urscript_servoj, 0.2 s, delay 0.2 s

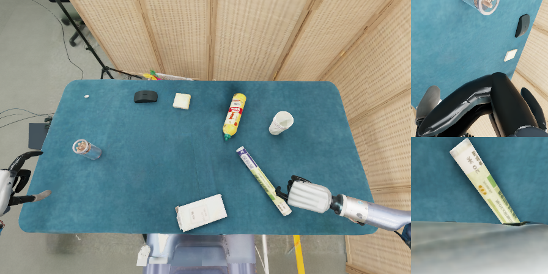R joints 33 -80 -17 -29 -127 100 2, 337 -303 121, 16 5 -99, -2 100 5, 53, tips -24 93 115, -40 136 132, -35 80 77, -48 80 63, -63 76 56. L joints -6 -60 -5 -93 85 89 -8, 334 434 262, 49 -51 -71, 83 3 55, 102, tips 19 71 130, 30 163 131, 34 76 83, 44 79 65, 61 78 58. Camera 265 -16 754, 37 1 -93, 4 -100 0
servoj([0.5727, -1.4043, -0.2985, -0.5017, -2.2117, 1.7417, 0.0270]) # right
rq_move(126) # right
set_thumb([-0.024, 0.093, 0.115]) # right
set_index([-0.040, 0.136, 0.132]) # right
set_middle([-0.035, 0.080, 0.077]) # right
set_ring([-0.048, 0.080, 0.063]) # right
set_little([-0.063, 0.076, 0.056]) # right
servoj([-0.1018, -1.0433, -0.0815, -1.6156, 1.4906, 1.5540, -0.1332]) # left
rq_move(0) # left
set_thumb([0.019, 0.071, 0.130]) # left
set_index([0.030, 0.163, 0.131]) # left
set_middle([0.034, 0.076, 0.083]) # left
set_ring([0.044, 0.079, 0.065]) # left
set_little([0.061, 0.078, 0.058]) # left

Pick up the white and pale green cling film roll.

servoj([0.7414, -1.3700, -0.3873, -0.6076, -2.3452, 1.6124, -0.1193]) # right
rq_move(131) # right
set_thumb([-0.025, 0.092, 0.116]) # right
set_index([-0.040, 0.137, 0.132]) # right
